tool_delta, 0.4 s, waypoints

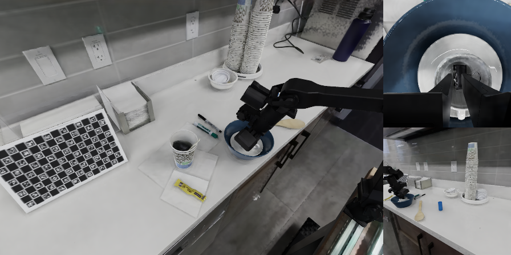R 212 514 436, -21 96 20, 70 0 72, 11. Camera 575, 1 73 69, 100 -2 0

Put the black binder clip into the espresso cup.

R502500467500499500501
